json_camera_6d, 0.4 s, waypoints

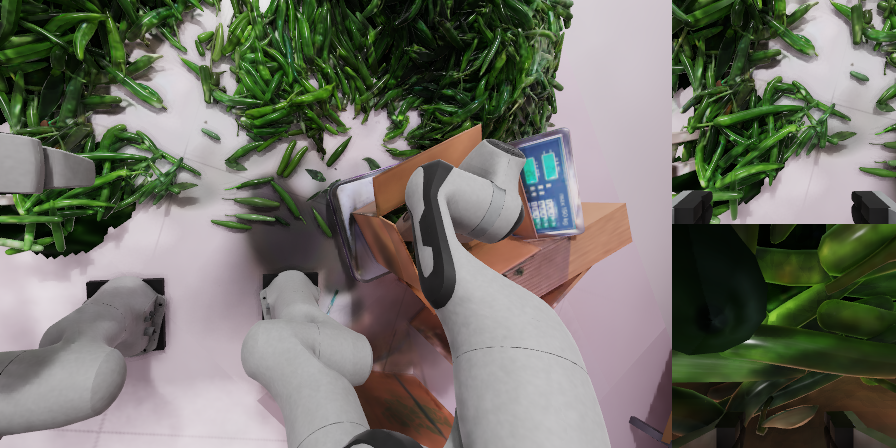R 216 53 654, -24 64 73, 96 5 28, 44. L -456 -81 400, -27 -10 96, 96 3 27, 78. Camera 826, 27 11 -96
{"right": {"position": [0.216, 0.053, 0.654], "rotation": [-0.147, -0.766, 0.625, 0.959, 0.045, 0.281], "gripper": 0.044}, "left": {"position": [-0.456, -0.081, 0.400], "rotation": [0.060, -0.995, -0.083, 0.962, 0.035, 0.271], "gripper": 0.078}}

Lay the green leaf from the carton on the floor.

{"right": {"position": [0.217, 0.053, 0.653], "rotation": [-0.145, -0.772, 0.619, 0.959, 0.046, 0.281], "gripper": 0.033}, "left": {"position": [-0.456, -0.081, 0.400], "rotation": [0.060, -0.995, -0.083, 0.962, 0.035, 0.271], "gripper": 0.078}}
